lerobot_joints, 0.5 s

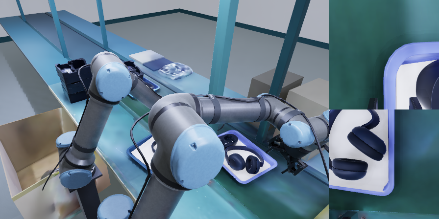R joints -106 -113 -81 -82 112 -10, 594 -415 222, 5 37 -93, -13 -92 -38, 87. L joints -105 -118 -111 -20 91 -97, 590 -80 47, 37 -5 -93, 92 -12 37, 34. Camera -140 -644 905, 51 65 -56, 79 -62 0
{"right_j1.pos": -106.1, "right_j2.pos": -113.1, "right_j3.pos": -80.6, "right_j4.pos": -81.7, "right_j5.pos": 112.2, "right_j6.pos": -9.6, "right_grip.pos": 100, "left_j1.pos": -105.4, "left_j2.pos": -117.9, "left_j3.pos": -111.1, "left_j4.pos": -20.0, "left_j5.pos": 91.2, "left_j6.pos": -97.3, "left_grip.pos": 39}

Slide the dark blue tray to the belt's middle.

{"right_j1.pos": -106.1, "right_j2.pos": -113.1, "right_j3.pos": -80.6, "right_j4.pos": -81.7, "right_j5.pos": 112.2, "right_j6.pos": -9.6, "right_grip.pos": 100, "left_j1.pos": -105.4, "left_j2.pos": -118.8, "left_j3.pos": -111.0, "left_j4.pos": -19.3, "left_j5.pos": 91.2, "left_j6.pos": -97.3, "left_grip.pos": 39}
